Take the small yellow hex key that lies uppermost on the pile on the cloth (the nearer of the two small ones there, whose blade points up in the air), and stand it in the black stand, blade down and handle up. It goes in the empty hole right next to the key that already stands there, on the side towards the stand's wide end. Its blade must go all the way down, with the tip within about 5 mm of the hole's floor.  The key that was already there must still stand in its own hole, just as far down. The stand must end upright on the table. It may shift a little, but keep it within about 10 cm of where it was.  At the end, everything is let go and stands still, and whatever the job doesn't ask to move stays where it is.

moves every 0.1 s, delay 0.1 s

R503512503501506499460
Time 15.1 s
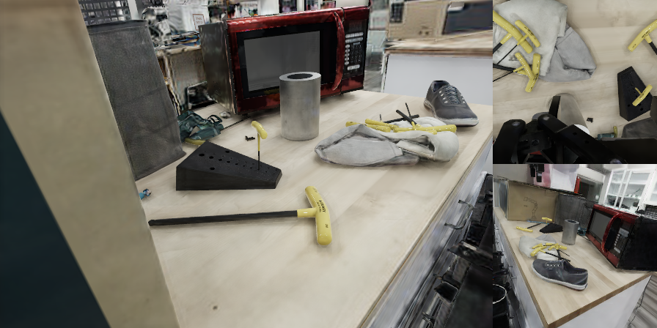C528 R577493382472596497429478433088e670440289

R505524507502511497460
R510547514504521495460
R515564518507529492469
R518578521508535490478
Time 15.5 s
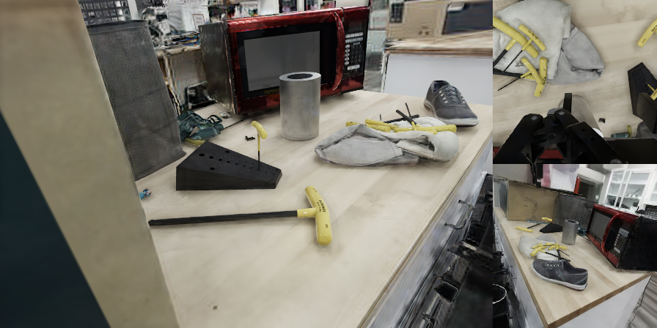C528 R578500384475597501421480442063e669440288

R521585522509539489487
R522587523509540489495
R523587524509541489500
R522582524509539490500
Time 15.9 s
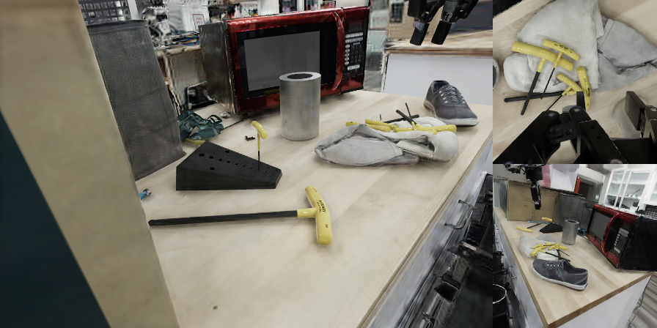C528 R583525390489598516403493476045e659438284

R520578523508537490500
R515562519506529493500
R510548516504523495500
R505528511503514497500
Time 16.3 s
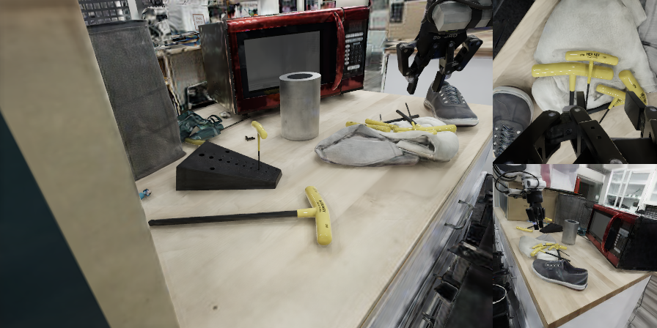C528 R589547396505597524401503511045e644433289

R502513508502508498500
R500503505502503499500
R499498505
R499497505
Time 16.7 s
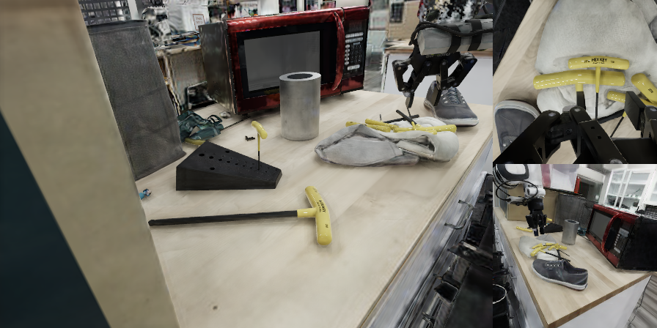C528 R590553397509597524402505519045e639431295

R499497505
R500497504
R500498502
hold
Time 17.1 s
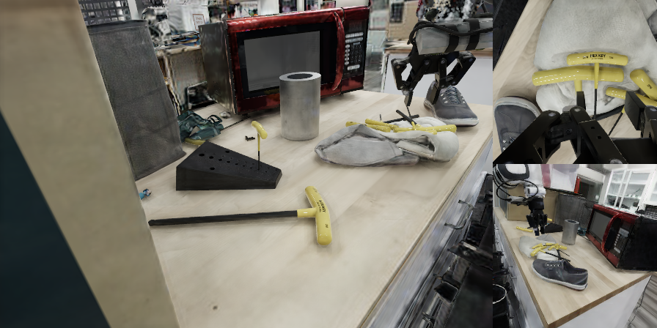C528 R590553398510596526402504520045e638431294

hold
hold
R501511500500500502473
R502521501500499503473
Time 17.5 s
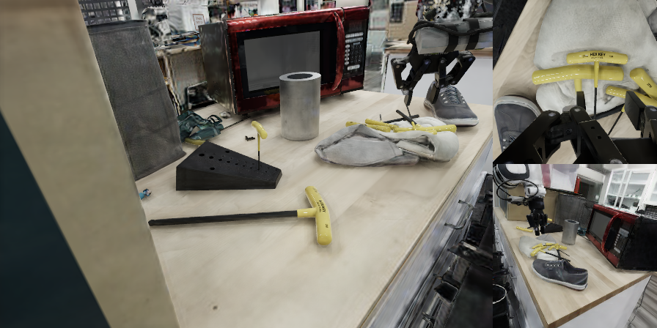C528 R590552398510596526402504520044e638431295

R503532501500499503475
R505538500500499503485
R504537501499499502494
R502533501
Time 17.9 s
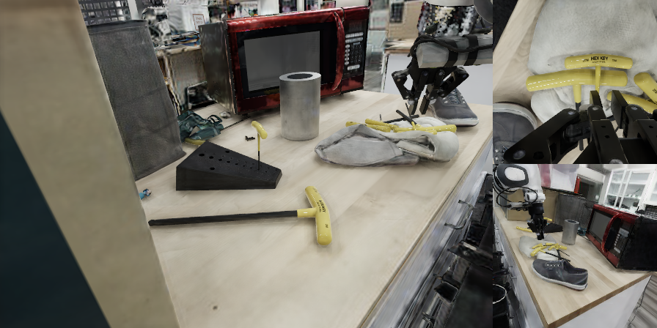C528 R591559400507596528402501519018e636430300

R501524501
R500517500
R499511500
R499507500
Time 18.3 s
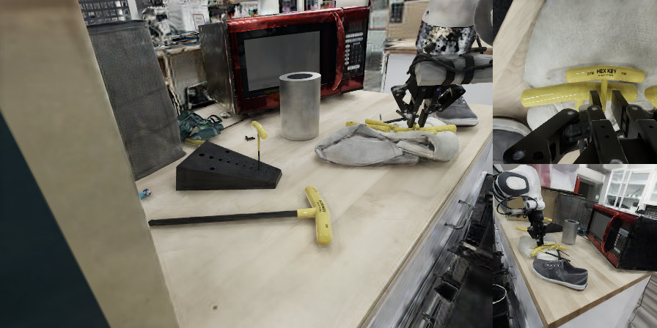C528 R591566400506596527402501518018e632429307

R499504500
R500503500
R500502501
R500502501
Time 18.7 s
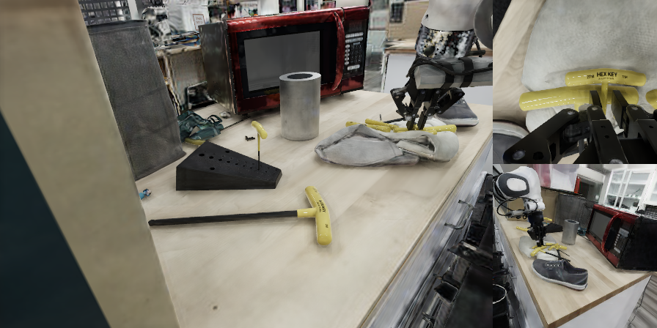C528 R591567400506596527402501518018e632429308

R499502500500500501482
R499502500500500501482
R500502500500500500484
R501502499500500500493
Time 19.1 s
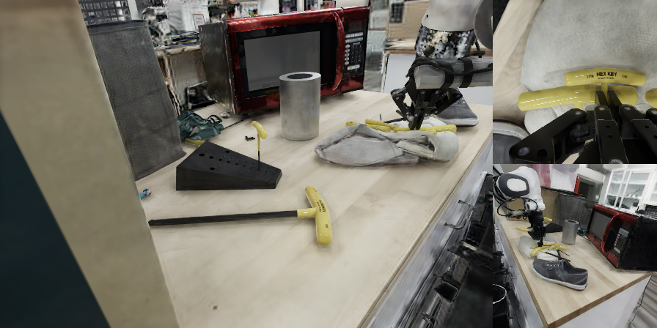C528 R591567400505596527402500518007e632429309

R501502499500500500494
R501501499500500500494
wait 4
R500491497
R500481494
R500465494
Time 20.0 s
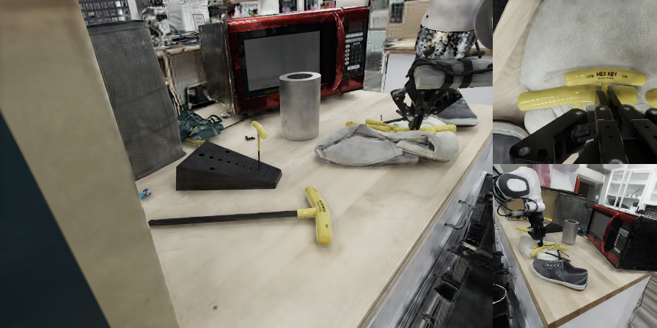C528 R591567400505596527402500519006e632429308

R501450494
R501446495
R500449495
R500463494
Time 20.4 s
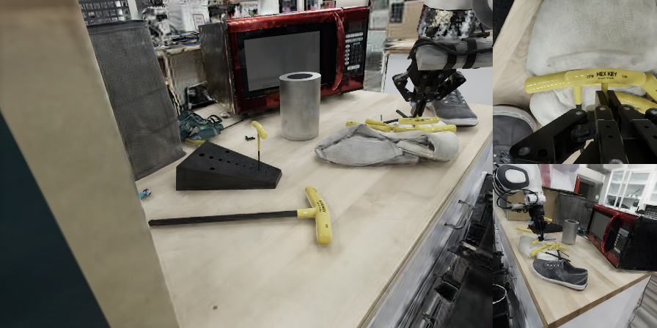C528 R591558401506596527402500520006e636430300

R500477493
R500487493
R499492493497499501494
R499493493497499501494
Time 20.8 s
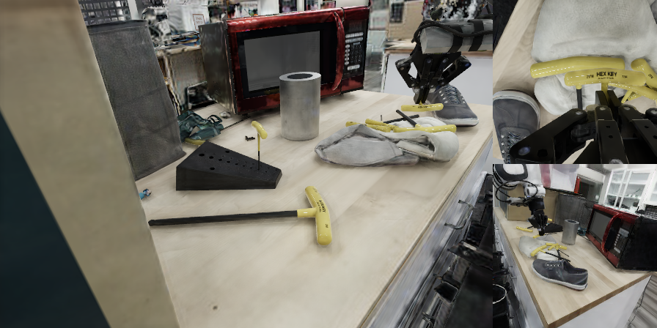C528 R591552401506595529402500520006e639432294

R499493493497499501494
R498492495
R498493497
R499495499
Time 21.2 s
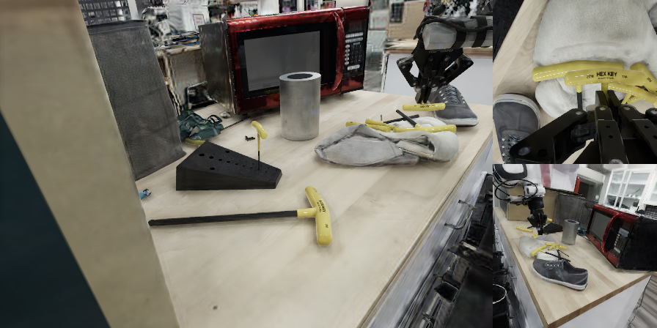C528 R591551399505596527402500519006e640432293

hold
hold
hold
hold
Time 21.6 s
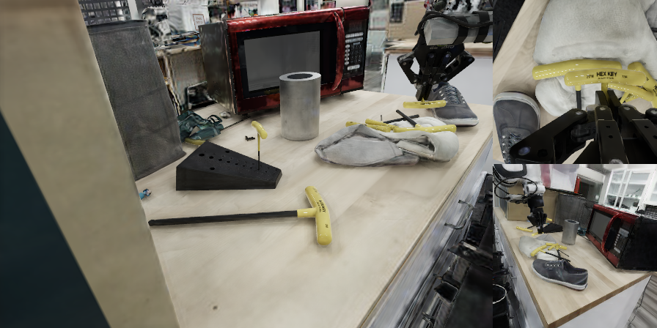C528 R591550399505596527402500519006e641432292

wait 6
R492494503495504504494
R484487506491507509494
R467472512482514518494
R454461517476518525494
R443451523470522530494
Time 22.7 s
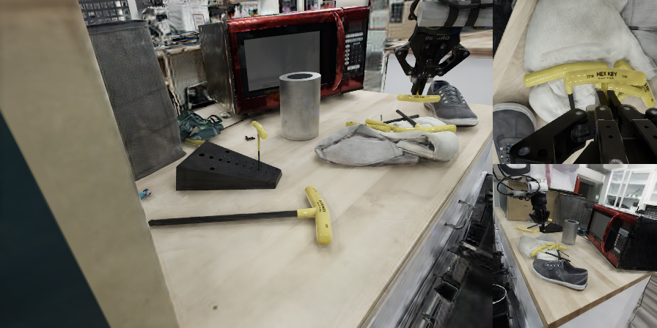C528 R586545400496599516405491529006e642431296

R438447527467525532494
R436447530465526533494
R435447531464526533494
R433453533464526533494
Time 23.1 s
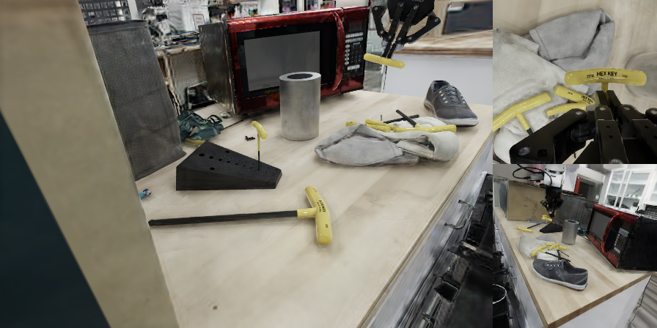C528 R569528405461591490423474558006e643429308

R431458534464527533494
R426471537464527531494
R422482538464527530494
R421495538465526528494
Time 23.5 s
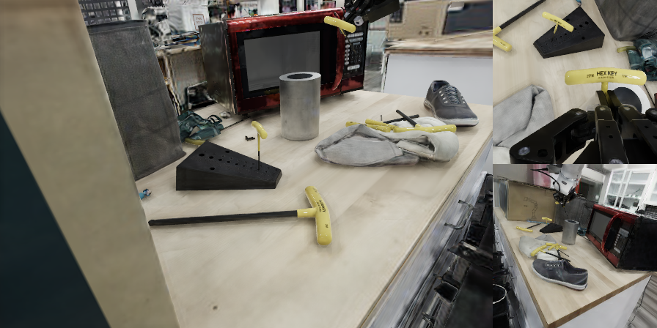C528 R548513414425562478453474585006e637429323

R422504538465525527494
R442520532471519520494
R461532525477514514494
R485546517486508507494
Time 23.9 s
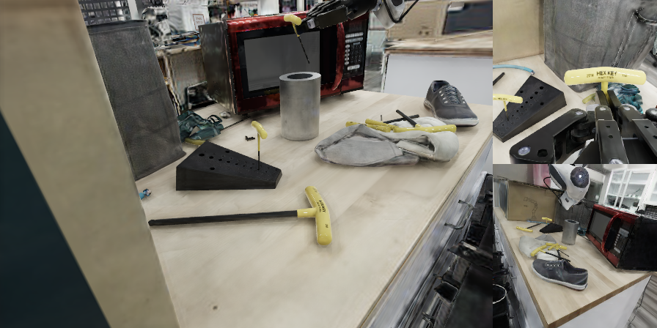C528 R526513423406530483480493598006e628433338

R500555511492504503494
R509552507495502501494
R513547506496501500494
R513538504497501500494
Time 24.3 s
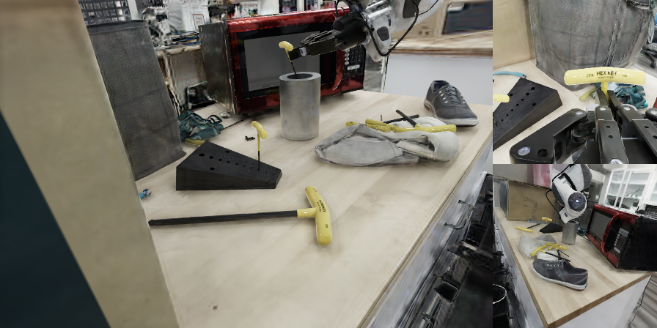C528 R525527427404524486485499599006e622437347

R512532503
R508521501
R506513500
R504507499
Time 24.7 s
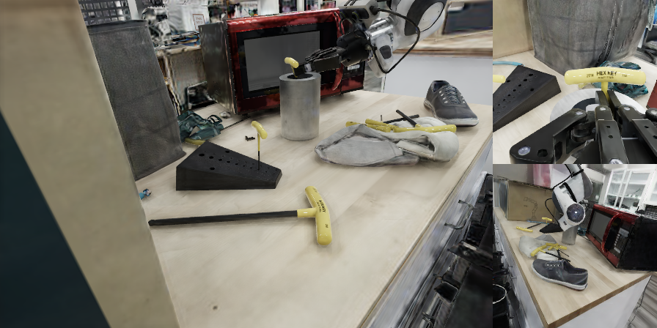C528 R527535428404524486485499599006e620440352

R503504499
R503504499
R503505499
R503505498
R502504498
R502503498
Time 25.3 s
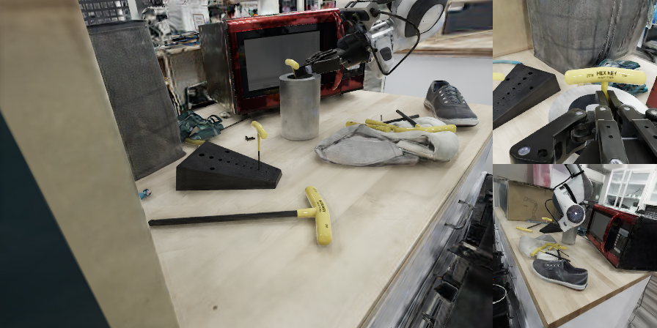C528 R528536428404524486485500599006e620440352

R501501498
R501500498
R501500498
R501500498
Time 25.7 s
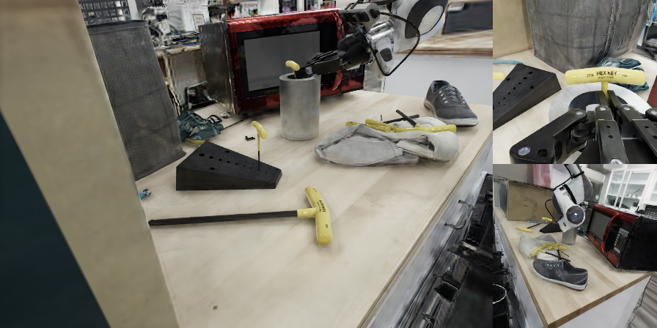C528 R528537428404524486486501599006e620440353

R501499498
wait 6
R500499499500500499516
R501499499500500499516
R501500499500500499515
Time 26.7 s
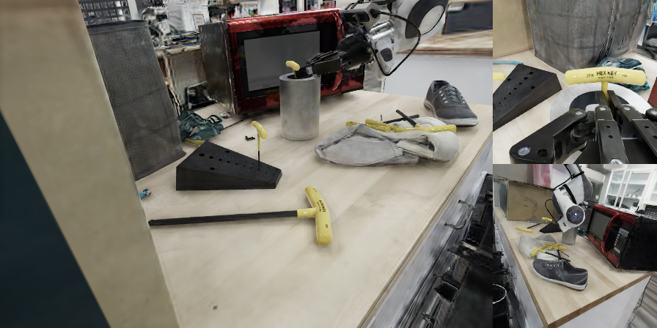C528 R528537428404524486486502599010e620440353

R501500499500500500507
R510497501
R520494503501500499500
R522489503505495496528
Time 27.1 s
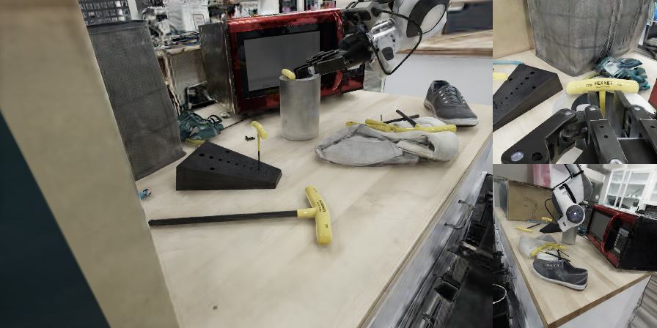C528 R529536428404524486486502599022e621440352

R521485503509490494528
R511482501517482489526
R502481501523476484518
R494481502527471481509
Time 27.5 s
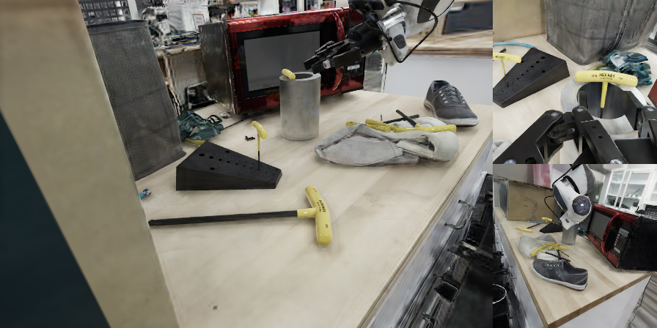C528 R536533427409534477473493596045e624438349

R490482503530469479500
R489484505531469479500
R488486507532469479500
R488488509532469479500
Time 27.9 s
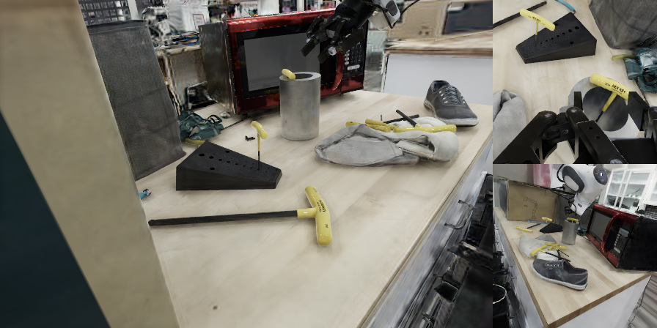C528 R537527424429561464441476577050e623437346

R488488509532469479500
R485492509530472482500
R483495508527474484500
R481499508525475485500
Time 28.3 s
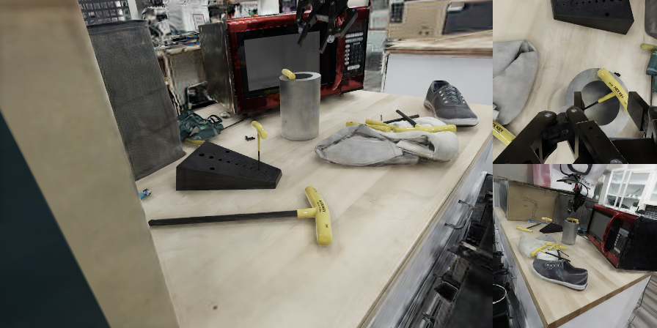C528 R536523424457585468415474546050e620436343

R480502507524475486500
R479503507524474486500
R477503507523473486500
R477503507523473486500
